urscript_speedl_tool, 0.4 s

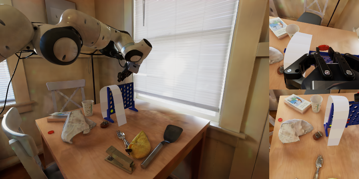R -102 150 952, -52 69 50, 62 -10 78, 30. Camera 434, 0 23 97, 100 0 0

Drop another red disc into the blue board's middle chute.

speedl(in_tool([0.000, 0.002, 0.006, 0.01, -0.01, 0.02]), a=5)
rq_move(255)
